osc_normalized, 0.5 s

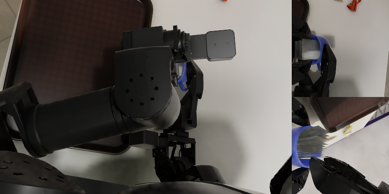R 374 -18 84, 97 22 -9, 18 -46 87, 84. L 350 -3 129, 23 -44 -87, -94 -32 -9, 48. Camera 88 233 875, 22 -24 -94, 23 -93 29

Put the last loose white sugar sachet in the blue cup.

[-0.004, 0.007, 0.001, 0.004, -0.001, 0.007, -0.52, -0.015, 0.027, 0.018, 0.001, 0.010, 0.001, -0.37]
